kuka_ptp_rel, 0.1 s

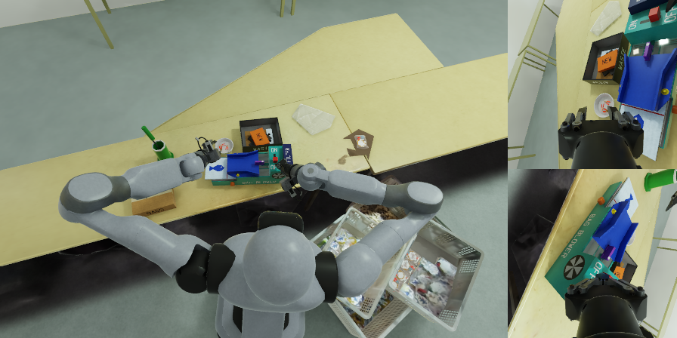R joints 29 42 -73 119 -8 -30 -40, 504 -21 158, 56 40 -72, 48 55 68, 0. L joints 96 35 -44 -120 -66 22 -11, 553 250 211, 72 -17 -67, -67 -39 -63, 45. Camera -95 41 1249, 46 3 -89, 6 -100 0

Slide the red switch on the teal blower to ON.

R: PTP_REL {A1 -0.68, A2 0.61, A3 1.05, A4 -1.58, A5 -0.26, A6 1.04, A7 -0.52}
L: GRIP(46.3)
